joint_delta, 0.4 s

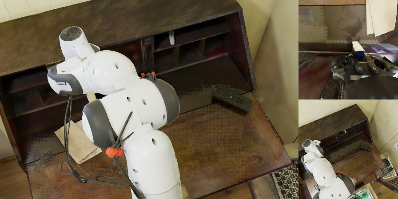R joints -3 30 10 -102 -12 137 13, 675 67 93, 9 -3 -100, -3 100 -3, 31. Camera -158 84 1198, 53 -17 -83, -32 -95 -1

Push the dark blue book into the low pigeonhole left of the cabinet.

R514517492518501502515469
